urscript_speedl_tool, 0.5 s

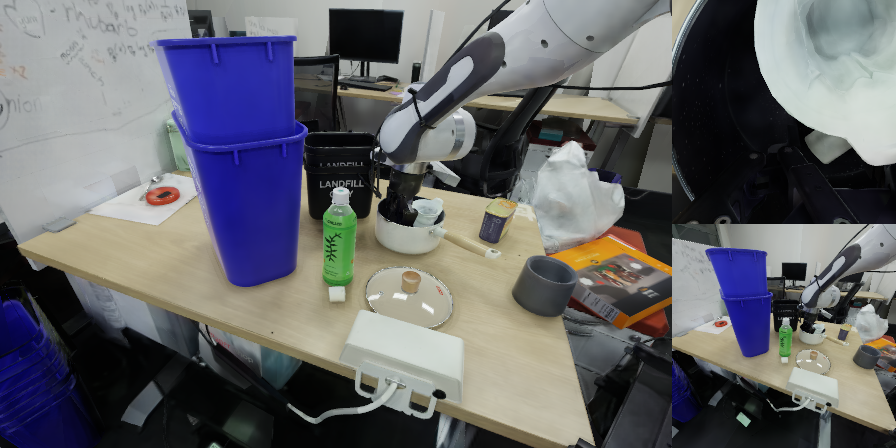R 160 446 692, -6 100 -1, 20 0 -98, 46. Camera 469, 1 53 85, 100 -3 0

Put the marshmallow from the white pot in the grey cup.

speedl(in_tool([0.002, 0.000, -0.001, 0.00, 0.00, 0.00]), a=5)
rq_move(123)
